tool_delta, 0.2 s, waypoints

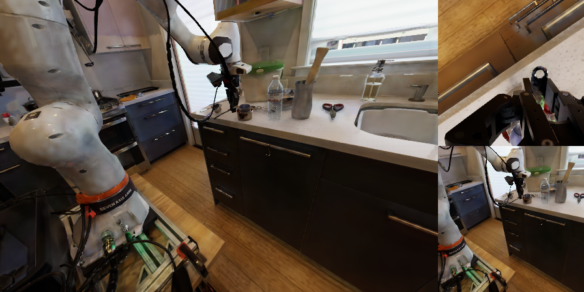R 38 248 772, -1 99 12, -23 -12 96, 17. Camera 314, -7 50 86, 99 13 0

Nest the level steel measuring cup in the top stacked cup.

R499496504490496500483
